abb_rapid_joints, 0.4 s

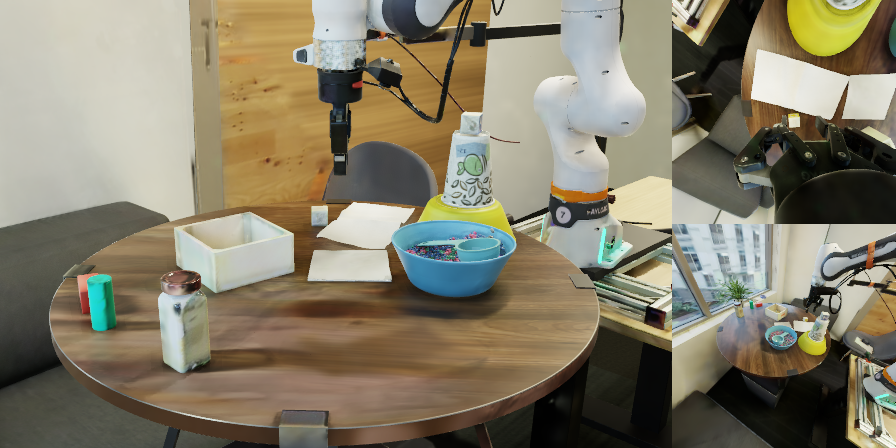R joints -13 4 0 -110 -2 114 31, 559 -133 111, -3 -2 -100, 69 72 -3, 55. Camera 1388 808 431, -62 -71 -32, -75 66 0
MoveAbsJ [-12.6,4.3,-0.1,-110.5,-2.3,114.4,31.4], vmax, fine, tool0;
g_MoveTo 55.4;

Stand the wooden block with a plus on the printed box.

MoveAbsJ [-13.8,9.0,-0.7,-107.8,-1.5,117.0,27.5], vmax, fine, tool0;
g_MoveTo 54.9;
